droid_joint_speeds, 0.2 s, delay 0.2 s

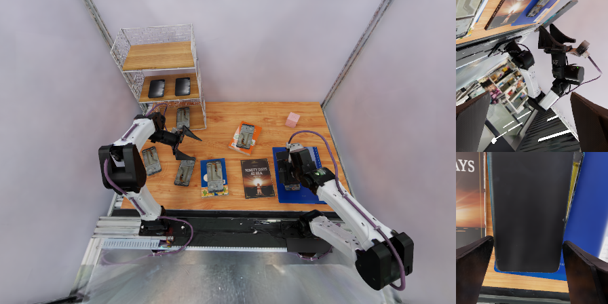R joints 21 54 36 -40 11 9, 218 -259 102, 57 0 -82, 12 -99 8, 76. L joints 4 103 79 -72 57 -36, 297 169 193, 0 -85 -53, 67 -40 62, 84. Camera -114 11 864, 51 2 -86, 2 -100 -1

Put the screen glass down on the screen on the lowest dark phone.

[0.46, 0.02, -0.10, 0.41, 0.31, -0.12, 0.27, 0.00, 0.00, -0.01, 0.01, 0.03, 0.00, 0.00]
